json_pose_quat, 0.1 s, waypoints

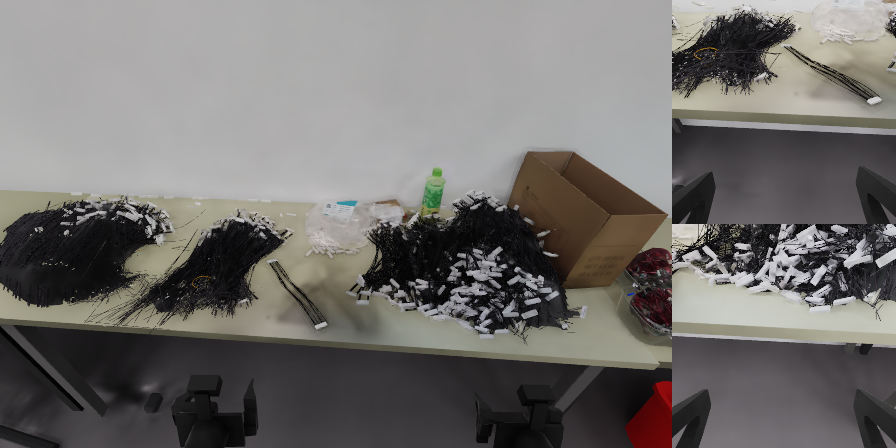R 445 -250 92, 92 -2 -39, -2 -100 1, 89. L 451 259 124, 95 2 -32, 2 -100 -2, 87. Base. Camera 153 59 729, 79 0 -61, 1 -100 0
{"right": {"position": [0.445, -0.250, 0.092], "rotation": [0.008, 0.833, -0.005, 0.553], "gripper": 0.089}, "left": {"position": [0.451, 0.259, 0.124], "rotation": [0.012, -0.813, -0.003, -0.582], "gripper": 0.087}, "base": [0.000, 0.000, 0.000]}

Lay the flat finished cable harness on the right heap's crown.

{"right": {"position": [0.446, -0.250, 0.092]}, "base": [0.013, 0.008, 0.003]}
